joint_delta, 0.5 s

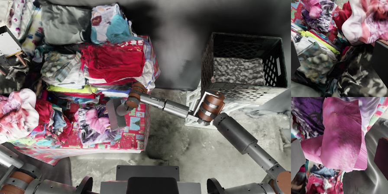R joints -23 109 25 -49 64 68 144, 338 215 193, -3 51 -86, -96 -26 -12, 71. L joints -61 41 51 -68 -136 113 128, 451 533 551, -22 -13 -97, -50 87 0, 71. Camera 54 13 1268, 36 1 -93, 1 -100 0

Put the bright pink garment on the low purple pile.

R552408518344547584571501 L500500500500500500500501
